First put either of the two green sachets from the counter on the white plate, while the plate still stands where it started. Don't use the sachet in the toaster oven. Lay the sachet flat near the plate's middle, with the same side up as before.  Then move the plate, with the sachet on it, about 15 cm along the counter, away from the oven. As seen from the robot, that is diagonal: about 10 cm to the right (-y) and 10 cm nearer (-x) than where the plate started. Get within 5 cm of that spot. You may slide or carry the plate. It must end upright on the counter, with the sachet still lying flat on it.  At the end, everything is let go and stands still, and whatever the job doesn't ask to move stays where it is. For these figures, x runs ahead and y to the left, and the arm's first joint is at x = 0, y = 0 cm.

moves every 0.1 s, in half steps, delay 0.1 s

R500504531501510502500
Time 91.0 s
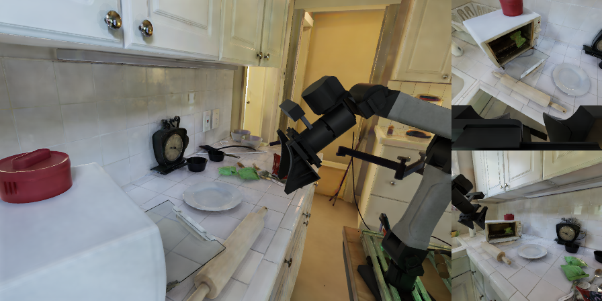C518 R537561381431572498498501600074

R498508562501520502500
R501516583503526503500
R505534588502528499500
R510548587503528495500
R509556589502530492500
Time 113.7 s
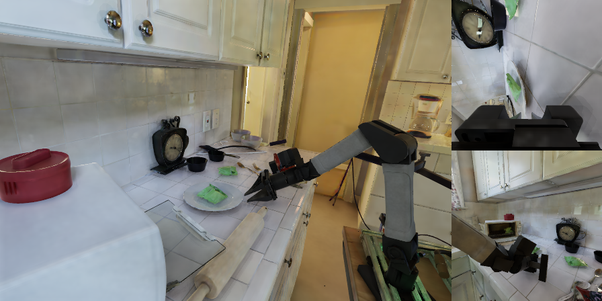C518 R524606442411545507544589494022

R474508503
R469494508
R464486509507500504500
R461488508507500504500
R463488507508500502500
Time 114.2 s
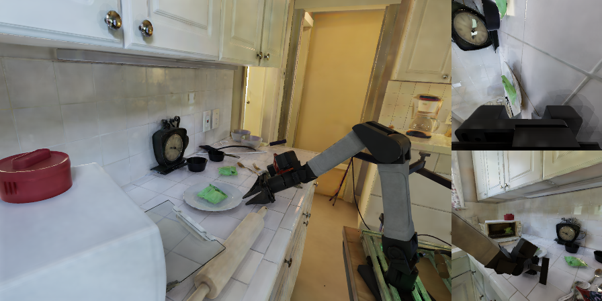C518 R522609443411545506545589491022

R461490506508500502500
R461490506508500502500
R467490508508502502500
R474490505508502502500
R478490506508502500500
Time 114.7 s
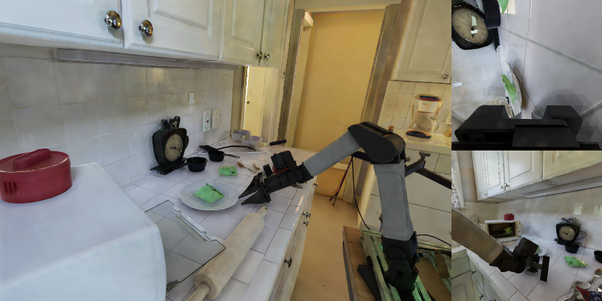C518 R519609443411545506544589491023

R480490507508500500500
R480490507508500500500
R480490505508500500500
R485490502506500502500
R491492502
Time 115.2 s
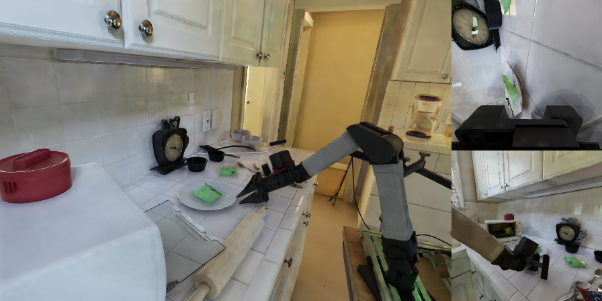C518 R517608443411545507545589492023

R497494503
R499494504
R499494502
R500496500
hold
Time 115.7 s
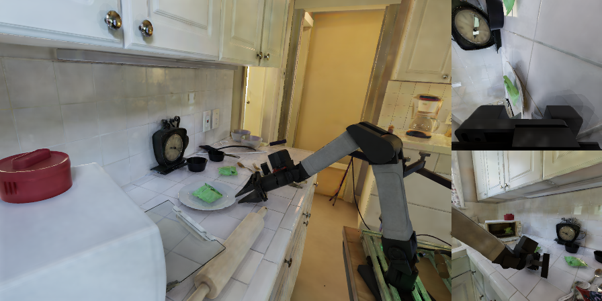C518 R516608444411545508544589493023

R501498498502500501483
R501498498502500501483
R501498498502500501491
R507508498
R507508498
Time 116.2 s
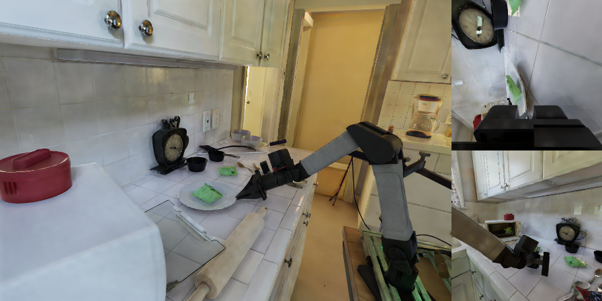C518 R516607444410543508543590495003

R505508497
R505508497
R505506497
R505506495
R505506495
R505506497
R505506497
R505504497
R503504497
R503504497
R502504499
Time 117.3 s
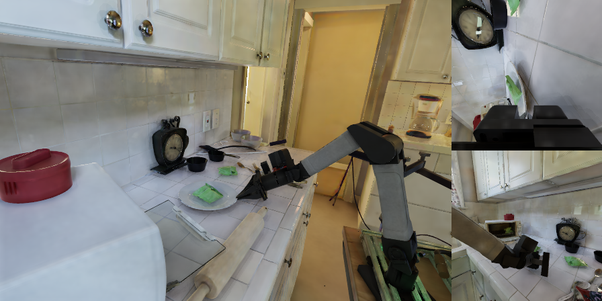C518 R516607444410544508543590494003

R501504498
R501504498
R501504498
R501504498
R501504498
R501504498
R501504498
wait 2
R507500504498502499500
R514498510498504499500
R529494522498510499500
R539492533500514500500
R553492549502520501500
R562492564504524501500
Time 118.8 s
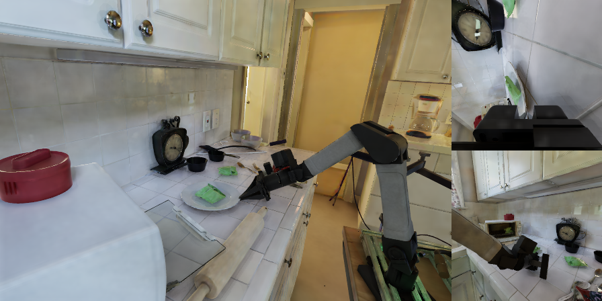C518 R520607444411545510544589490004

R565492573504528501500
R566492580506530500500
R546492566506524500500
R543492563508524500500
R540492560508524500500
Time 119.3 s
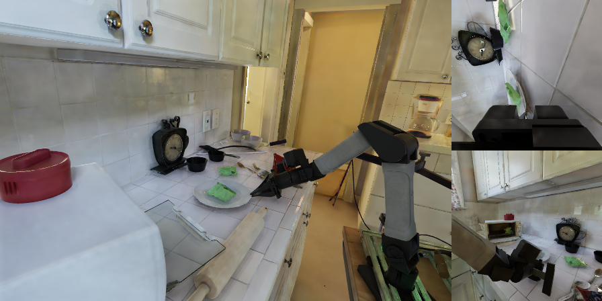C518 R530607452412545518542589484004

R544492561509524498500
R536492557509522498500
R533492556509520498500
R530492551509520498500
R530492551509520498500
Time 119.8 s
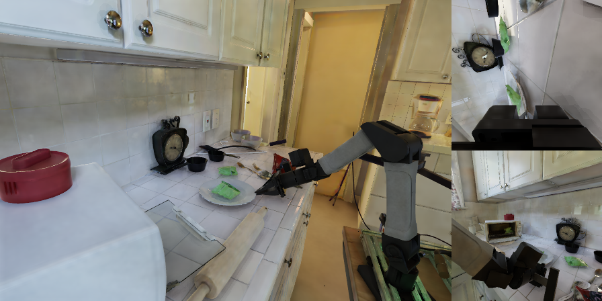C518 R534607455414545523541589482005

R530494551509520498500
R528494551509518498500
R528496551509518498500
R528498551509520498500
R527500547509518498500
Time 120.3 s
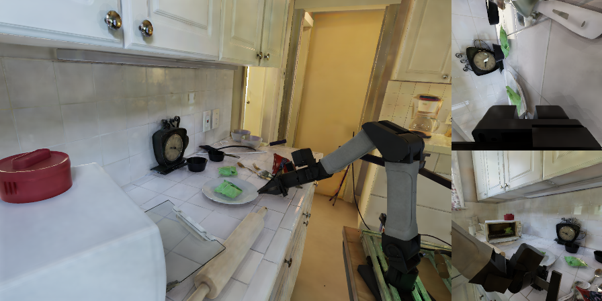C518 R537607458414545526541589481005

R524498544509518498500
R522498543507516498500
R520498543507516498500
R518498542507516498500
R518498540507516498500
